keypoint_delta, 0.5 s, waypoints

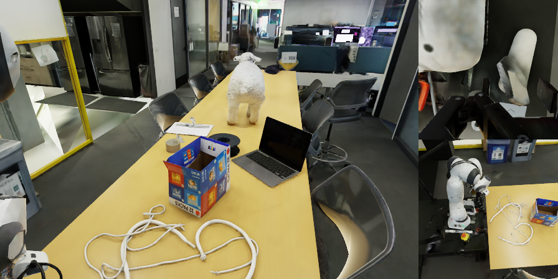R -468 654 271, -6 89 -45, -99 -1 12, 60. Camera 706, 0 44 90, 100 1 0

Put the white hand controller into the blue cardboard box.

R496514496497499500505499498
